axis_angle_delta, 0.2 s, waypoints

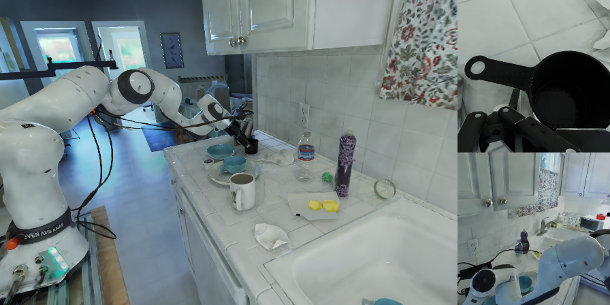R 836 229 32, 57 -33 -75, -49 -87 1, 88. Camera 157 -689 489, 47 79 -39, 84 -53 -7

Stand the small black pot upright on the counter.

position: -1.6 0.5 2.9; rotation: 0.31 -0.30 -0.90 0.4
